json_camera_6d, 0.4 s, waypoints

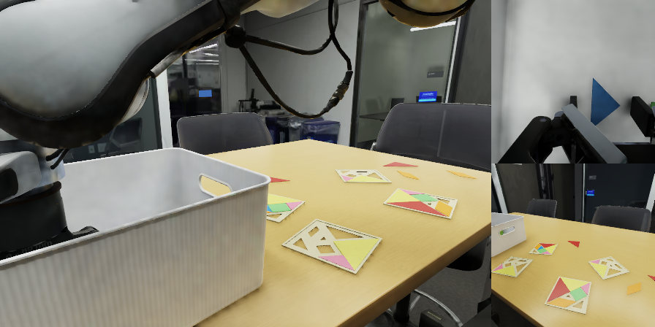R -226 185 328, 2 97 25, 65 -20 74, 58. Camera 273, -2 -97 -26
{"arm": {"position": [-0.226, 0.185, 0.328], "rotation": [-0.763, -0.149, 0.629, 0.646, -0.202, 0.736], "gripper": 0.058}}

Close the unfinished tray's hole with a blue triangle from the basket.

{"arm": {"position": [-0.224, 0.184, 0.328], "rotation": [-0.769, -0.147, 0.622, 0.639, -0.207, 0.741], "gripper": 0.000}}
